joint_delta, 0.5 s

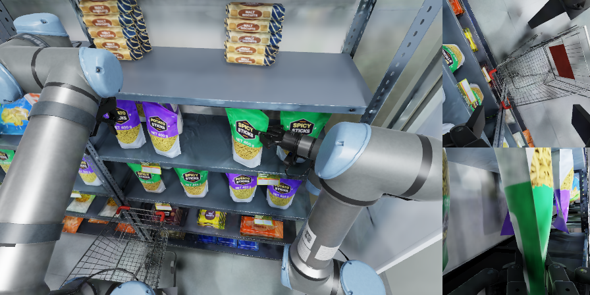R joints 66 -77 136 -217 -16 -197, 523 -111 207, 62 78 -10, -78 63 9, 20. L joints 79 -106 83 -64 -89 113, 355 378 355, -4 2 -100, -82 56 5, 88. Camera -115 59 801, 69 -3 -73, -8 -100 -3

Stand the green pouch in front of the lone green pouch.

R499508502493501497481
